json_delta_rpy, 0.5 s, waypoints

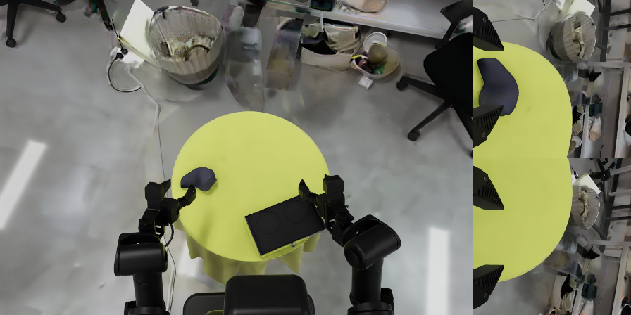R 465 -222 162, 75 14 -64, 19 -98 1, 74. L 465 228 150, 75 -20 -62, -21 -98 7, 73. Camera 71 42 1279, 40 0 -92, -2 -100 -1

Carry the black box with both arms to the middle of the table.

{"right": {"position": {"x": -16.5, "y": -8.9, "z": -5.9}, "rotation": {"roll": -2.4, "pitch": 7.7, "yaw": 1.5}, "grip": 0.30}, "left": {"position": {"x": -29.1, "y": -43.8, "z": 3.2}, "rotation": {"roll": -7.9, "pitch": 7.5, "yaw": -3.2}, "grip": 0.30}}
